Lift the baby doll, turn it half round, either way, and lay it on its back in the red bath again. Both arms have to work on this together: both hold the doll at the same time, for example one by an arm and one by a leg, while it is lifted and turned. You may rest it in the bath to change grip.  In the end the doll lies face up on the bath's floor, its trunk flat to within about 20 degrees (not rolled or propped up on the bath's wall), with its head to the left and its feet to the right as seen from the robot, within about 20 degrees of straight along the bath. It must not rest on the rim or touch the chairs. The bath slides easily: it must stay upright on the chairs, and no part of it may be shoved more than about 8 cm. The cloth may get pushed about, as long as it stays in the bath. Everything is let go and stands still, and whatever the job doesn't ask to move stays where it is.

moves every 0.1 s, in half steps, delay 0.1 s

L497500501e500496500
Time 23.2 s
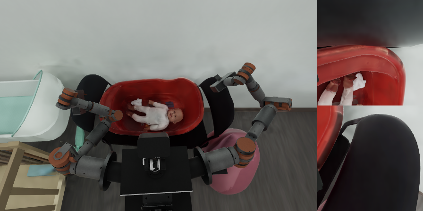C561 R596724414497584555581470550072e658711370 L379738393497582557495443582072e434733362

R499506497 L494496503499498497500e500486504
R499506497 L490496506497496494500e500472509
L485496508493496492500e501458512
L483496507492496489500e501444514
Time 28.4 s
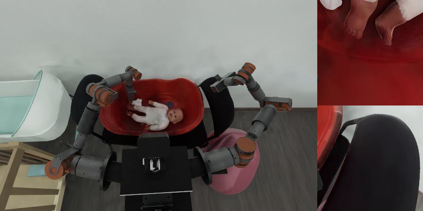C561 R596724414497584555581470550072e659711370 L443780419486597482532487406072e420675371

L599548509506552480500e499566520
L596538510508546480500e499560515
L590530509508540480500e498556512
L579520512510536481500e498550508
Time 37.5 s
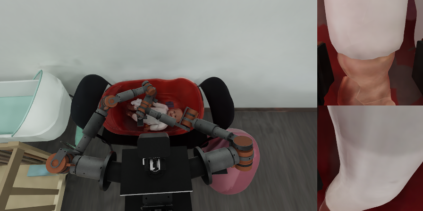C561 R462813391489595531504531405072e545752350 L489810425513599502458508410051e424713375

L500504500
R500502500 L501504498
R499504502 L500504500
R499504502 L500504500
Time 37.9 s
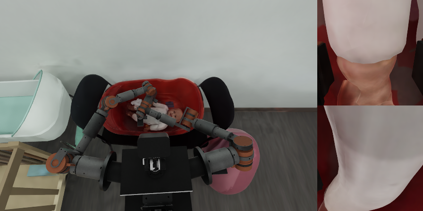C561 R462813391489595531504531405072e545752350 L489811425513599502458507410051e424714374

R499504502 L500504500
R499504502 L500506500
hold
R500504500 L500504500
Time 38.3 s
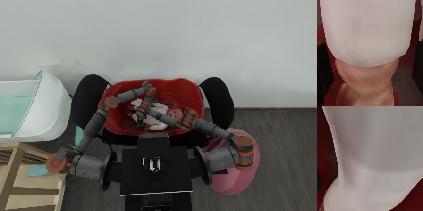C561 R462814392489595531504531405072e545752350 L489812426513599502458508410051e425715374

R500504500 L500504500
hold
R500500500500500500460 L501502498500500500460
R500500500498500499460 L500500500500500500460
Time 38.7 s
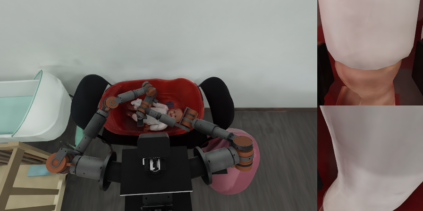C561 R462814392489594531504532405067e545752350 L489812426513599502458508410042e425716374

R500502500498500499460 L500500500500500500468
R500500500500500500460 L500500500500500500472
R500500500500500500460 L500500500500500500473
L501500498500500500474
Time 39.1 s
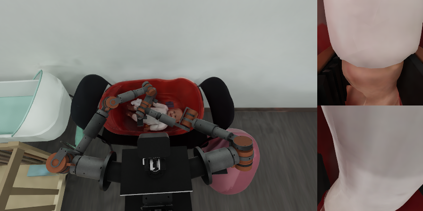C561 R462814392490595530503531405062e544752350 L489812426513599503458508410027e425716374

L500500500500500500474
hold
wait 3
R500488500 L500488500
R500478500 L500474500501500503490
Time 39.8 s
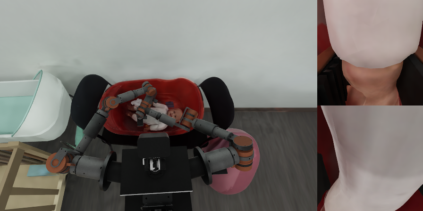C561 R462814392490595530503531405062e544751350 L489812426513599503458508410027e425715374

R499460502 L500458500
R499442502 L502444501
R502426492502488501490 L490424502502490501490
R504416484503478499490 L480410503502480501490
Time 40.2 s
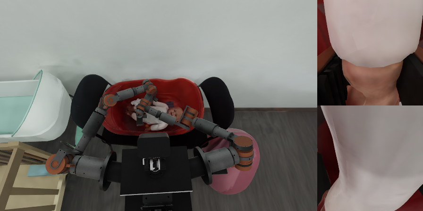C561 R462805391489595529506530405057e544749352 L488802426511599503460507409029e423706375

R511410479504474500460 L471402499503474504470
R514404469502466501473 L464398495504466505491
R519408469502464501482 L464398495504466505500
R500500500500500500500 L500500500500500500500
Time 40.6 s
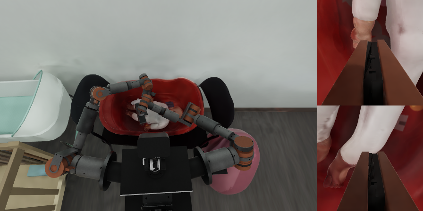C561 R464785384483595527529531409000e547747357 L482782424507599507481508402000e416688376

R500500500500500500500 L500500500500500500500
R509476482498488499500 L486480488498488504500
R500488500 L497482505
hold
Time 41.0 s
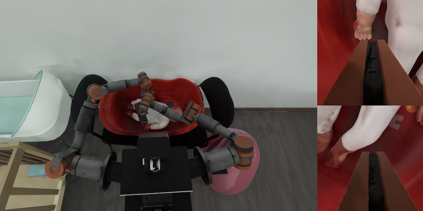C561 R465782383481595526533531411000e548746359 L481779424507600507485508401000e415684376

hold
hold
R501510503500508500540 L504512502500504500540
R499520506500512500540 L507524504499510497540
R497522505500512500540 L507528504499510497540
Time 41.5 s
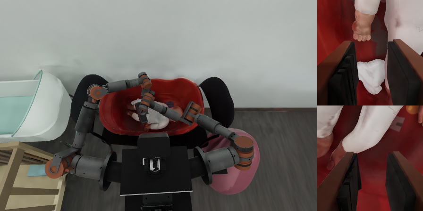C561 R465783384483595527529531410029e548746358 L481780424507600507482508402030e415685376

R497520505499514502532e502496505 L506526505498510499532
R498512504499508502518e504492509 L503514504500506500518
R502510505501506498500 L504514502500504500500
R500516504500510500500 L504518505500508500500
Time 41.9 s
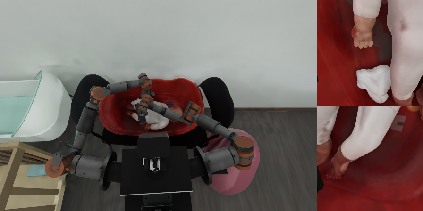C561 R464787385484595528522531407071e548746358 L482785425508599506477508403073e416690377

R498516504499510502500 L505520503498508499500
R498514504500510500500 L504518502498506499500
R498512504500508500500 L504516502501506498500
R498512504500506500500 L504514502
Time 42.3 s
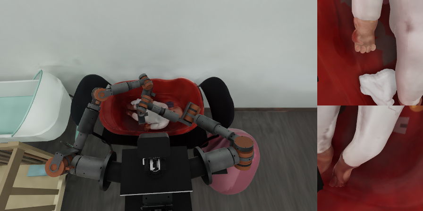C561 R464790386486595529515531406071e548747357 L483789426509599505471508404073e417694377

R501510503500506500500 L504510502500504500500
R499508502499506502500 L503508504
R499508502499506502500 L501510503498504499500
R499508502 L502510501
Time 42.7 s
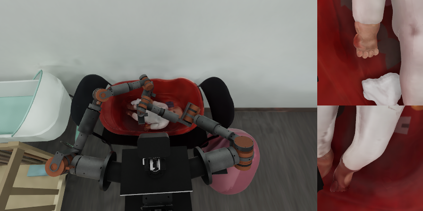C561 R464792387487595530511531406071e547747356 L484791426510599505468508405073e418696377

R499506502500504500500 L502508501500504500500
R499506502 L502508501
R499506502500504500500 L504506502
R500504500 L502506501500504500500
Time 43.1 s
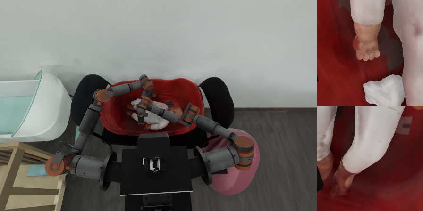C561 R464794388488595530508531405071e547747356 L484793427510599504466507406073e418698377

R500504500500504500500 L502506501
R499504502 L502506501
R499504502500504500500e495510488 L502506501
R500504500e494510486 L502504501500502500500
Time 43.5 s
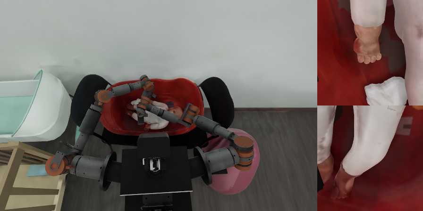C561 R464795388489594531506532405071e546748355 L485794427510599504465508407073e419699377

R499506497 L500504500
R499504502499502502500 L500504500500502500500
R499504502 L502504501
R500504500500504500500 L502506501500502500500
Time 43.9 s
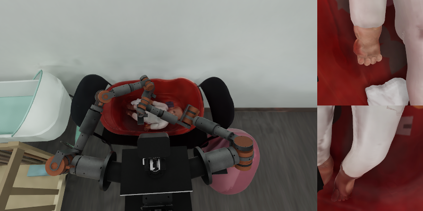C561 R464796388489595530505531405071e546749354 L485794427510599504463507407073e420700377

R500504500 L501506503
R499504502 L501504503500502500500
R499504502500502500500 L502504501
L500504500498502499500
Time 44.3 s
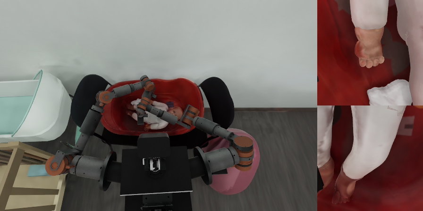C561 R464796388489595531503531405071e546749353 L485796427511599504462508408073e420702377

Re494506490
Re496506491
hold
hold
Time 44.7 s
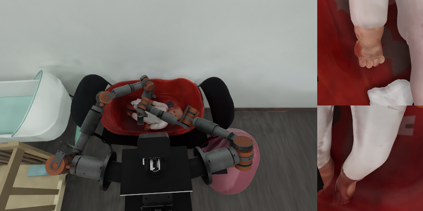C561 R464797388489595531502531405071e545750352 L485796428511599503461507408073e420702377

hold
hold
hold
hold
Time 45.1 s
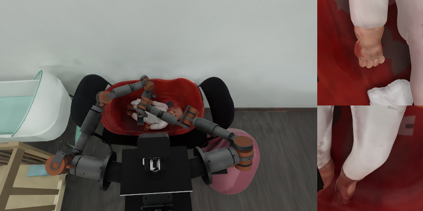C561 R464797389489595531502531405071e545750352 L485796428511599503461507408073e420702377

hold
R497510501 L503506499502500501477
R496518503 L504514500502500501477
R497522505500502500500 L504516500500500500493
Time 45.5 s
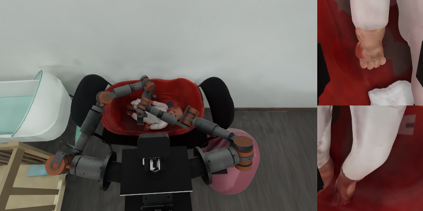C561 R463798389489595531502531405071e545750352 L486797427511599504461508408054e421703376

R497522505 L503518499
R497522505 L502522501
R496522507 L502524501
R499520506 L503520499
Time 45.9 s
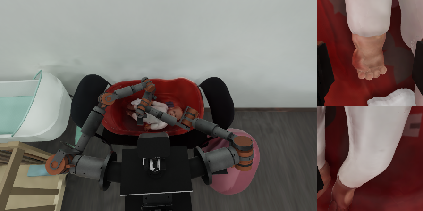C561 R463802390489594531501531405071e545751351 L486800427511599503461507408051e422706376

R500518504 L503518499
R500518504 L502518501
R498516504 L502516501
R498514504 L503514499
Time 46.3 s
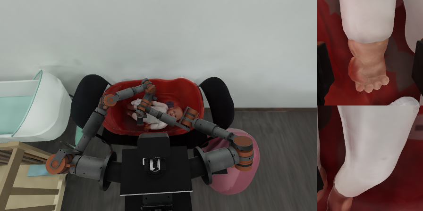C561 R462807391489594531501531405071e545751351 L487805427511599503461507408051e424710375

R500512504 L503514499
R500512504 L502514501
R499508502 L500508500
R499506502 L500508500
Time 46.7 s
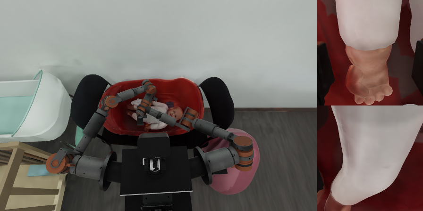C561 R462809392489594531501531405071e545752350 L487807428511599503461507408051e425712374

R499508502 L500510500
R499508502 L500508500
R499506502 L502506501
R501504503 L502506501
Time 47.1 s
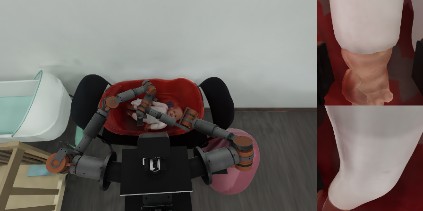C561 R462811392489594531501531405071e544752350 L487809428511599503461507408051e425714374

R501506503 L500506500
R499506502 L500506500
R499504502 L500506500
R499504502 L500506500
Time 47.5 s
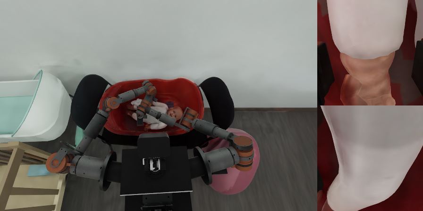C561 R462812393489595531501531405071e544752350 L488811428511599503461507408051e426715374

R500504500 L500504500
R500504500 L501504498
hold
R499504502 L500504500
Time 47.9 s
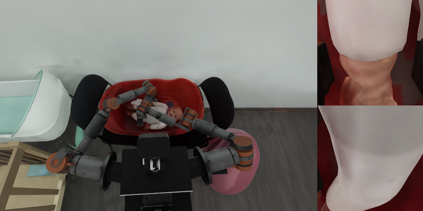C561 R462813393489594531501531405071e544752350 L488811428511599504461508408051e427716373

R499506502 L502504501
R502504501 L500504500
R502504501 L500506500
R499504502 L500506500
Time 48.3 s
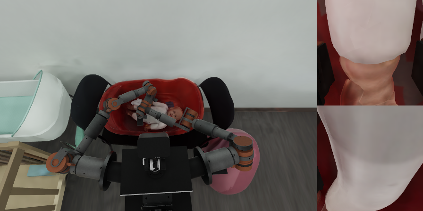C561 R461813393489594531501531405071e544752350 L488812428511599504461508408051e427717373

hold
R500504500 L500502500
R500504500 L500504500
hold
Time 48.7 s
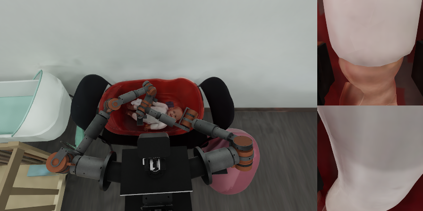C561 R461814394489594531501532405071e544752350 L488813428511599504462508408050e427718373

R500502500498500499460 L500500500500500500460
R500502500500500500460 L500500500500500500460
R501500503500500500460 L502500501500498500469
R500500500500500500460 L500500500500498500472
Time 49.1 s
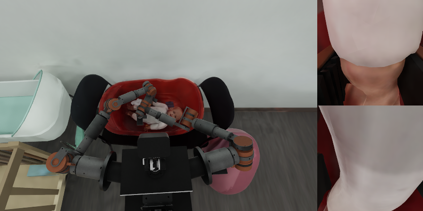C561 R461814394489594531500531405060e544751350 L487813428511599504461508408029e427718373

R500500500500500500460 L501500498500500500474
L500500500500500500474
L500500500500500500474
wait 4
R500488500 L500488500
